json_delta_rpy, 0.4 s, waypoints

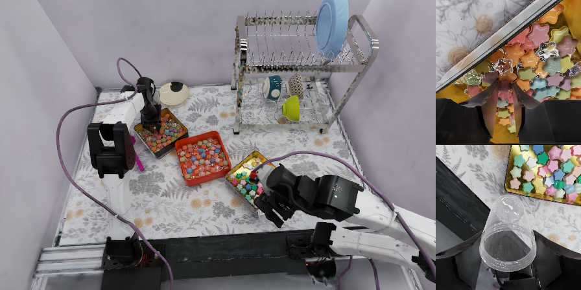R 97 -145 144, 28 34 -90, 75 -66 -1, 62. L 488 271 31, 26 0 -96, 1 -100 0, 20. Camera -88 26 831, 52 -2 -86, -5 -100 -1

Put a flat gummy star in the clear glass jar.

{"right": {"position": {"x": 2.1, "y": 39.1, "z": 38.9}, "rotation": {"roll": -1.9, "pitch": 1.3, "yaw": -0.5}, "grip": 0.56}, "left": {"position": {"x": -5.2, "y": 1.8, "z": 43.1}, "rotation": {"roll": 0.4, "pitch": 1.7, "yaw": 0.5}, "grip": 0.08}}
